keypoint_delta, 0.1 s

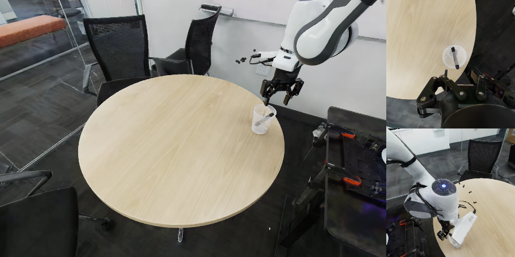R 323 462 606, 0 100 -3, 100 0 9, 74. Camera 636, 1 70 71, 100 -1 0

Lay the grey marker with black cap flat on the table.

R498526500542500498461500501
